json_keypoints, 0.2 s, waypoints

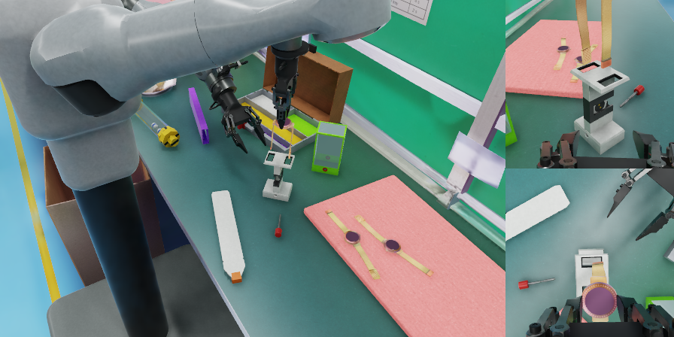R 409 -103 233, 1 0 -100, 72 69 1, 38. L 388 -7 100, 6 -88 -47, -100 -7 1, 61. Camera -64 -776 793, 38 65 -66, 87 -50 0
{"right": {"points": [408.4, -103.1, 353.4, 388.5, -122.9, 233.3, 430.0, -82.9, 233.6]}, "left": {"points": [381.2, 98.4, 156.4, 347.6, -10.0, 100.2, 428.3, -4.6, 99.7]}}

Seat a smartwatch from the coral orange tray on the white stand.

{"right": {"points": [407.9, -103.0, 341.3, 391.4, -119.2, 221.2, 425.1, -86.8, 221.3]}, "left": {"points": [381.2, 98.5, 156.3, 347.8, -9.8, 100.1, 428.0, -4.4, 99.6]}}
